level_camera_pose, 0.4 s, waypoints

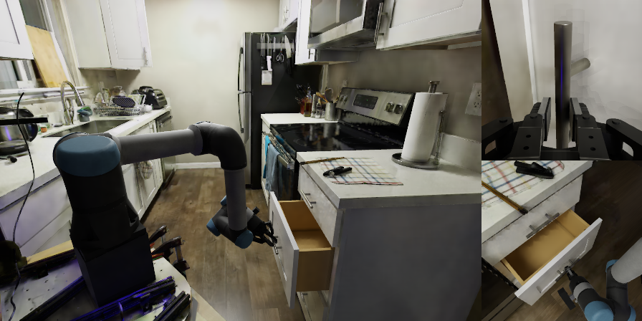R 137 733 898, 72 66 -22, 68 -73 3, 17. Camera 373, 0 34 94, 100 1 0
R534683475572566478568427503017

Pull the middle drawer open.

R527683474571566477569428504017
